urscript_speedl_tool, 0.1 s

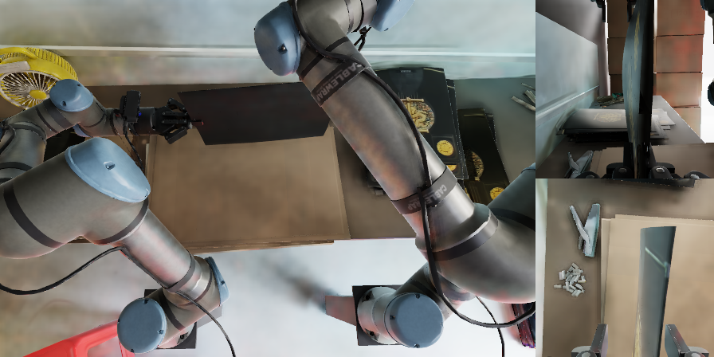R 72 580 474, 0 100 0, 13 0 -99, 50. L -195 756 441, 100 0 2, 2 1 -100, 10. Camera 1002, -1 94 34, 100 1 0

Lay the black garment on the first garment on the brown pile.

speedl(in_tool([0.202, 0.025, 0.032, 0.00, 0.00, -0.62]), a=5) # right
rq_move(109) # right
speedl(in_tool([0.047, 0.126, -0.234, 0.11, -0.15, 0.51]), a=5) # left
rq_move(255) # left
